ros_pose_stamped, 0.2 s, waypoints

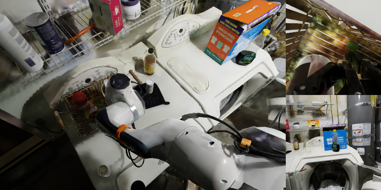R 767 -120 31, 27 -3 -96, 13 99 1, 8. Camera 508 154 782, 16 -48 -86, -95 -31 0
pose: {position: {x: 0.7669, y: -0.1204, z: 0.0306}, orientation: {x: 0.066, y: 0.988, z: -0.004, w: 0.136}}
gripper: {position: 0.0082}

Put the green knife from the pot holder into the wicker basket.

gripper: {position: 0.0215}
